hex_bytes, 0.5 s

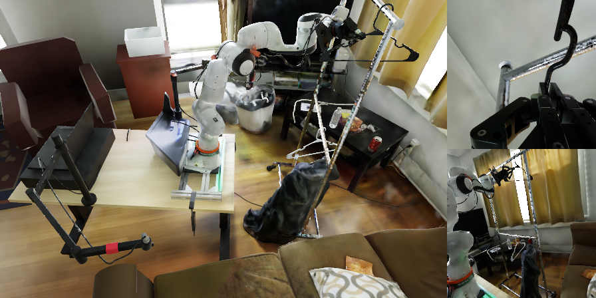R 565 464 1140, 28 -17 -94, 47 88 -2, 6. Camera 1560, 0 70 72, 100 0 0

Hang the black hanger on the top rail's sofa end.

7FE8077F27FF802816F53
